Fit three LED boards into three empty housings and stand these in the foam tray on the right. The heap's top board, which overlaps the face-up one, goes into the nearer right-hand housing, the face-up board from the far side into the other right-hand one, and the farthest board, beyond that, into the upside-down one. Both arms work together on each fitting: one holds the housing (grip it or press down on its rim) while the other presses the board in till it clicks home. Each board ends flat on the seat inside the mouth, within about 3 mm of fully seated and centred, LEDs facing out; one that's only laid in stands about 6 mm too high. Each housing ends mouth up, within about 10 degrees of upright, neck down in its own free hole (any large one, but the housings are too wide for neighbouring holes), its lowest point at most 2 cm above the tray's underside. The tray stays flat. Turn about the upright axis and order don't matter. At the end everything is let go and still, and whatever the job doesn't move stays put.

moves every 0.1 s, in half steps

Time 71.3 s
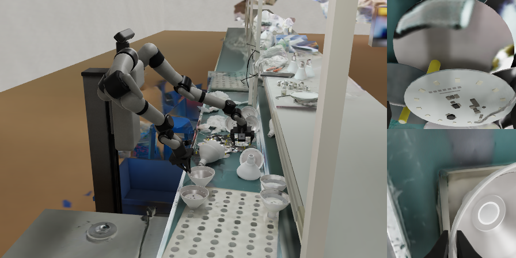C521 R499692634537593508590467473006e435584595 L574716773510598518401507514089e488624757

L499506498501500502494
L497508497501500504494
L496506495
L496504495
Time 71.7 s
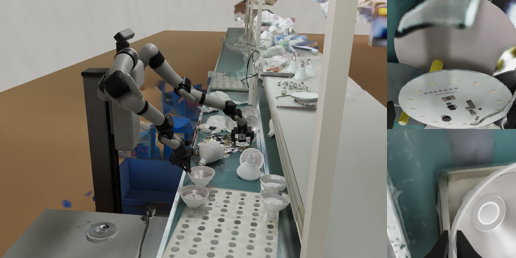C521 R499692634537593508590467473006e435584595 L574716773509598518401507513083e489626756

L497500497
hold
hold
hold
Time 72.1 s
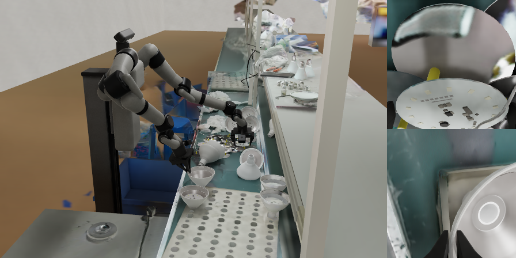C521 R499692634537593508590467473006e435584595 L573717772508598518401506514083e489626755

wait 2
L500500500
L500502500
L500504500
L499504498
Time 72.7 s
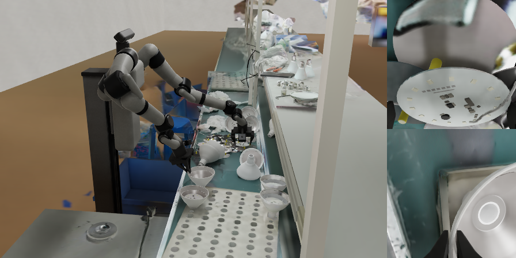C521 R499692634537593508590467473006e435584595 L574716774508598519401506513083e489626755

L497506493500500500488
L498504494500500500488
L502500499500500500494
hold
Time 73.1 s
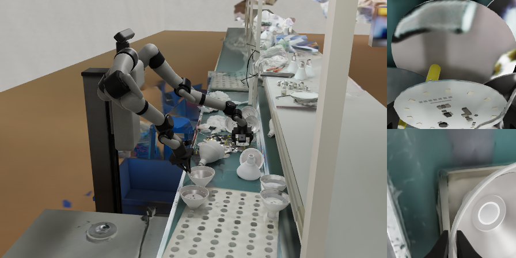C521 R499692634537593508590467473006e435584595 L574717773508598519401506513076e489627755

hold
L498504494
L499502498500500500506
hold
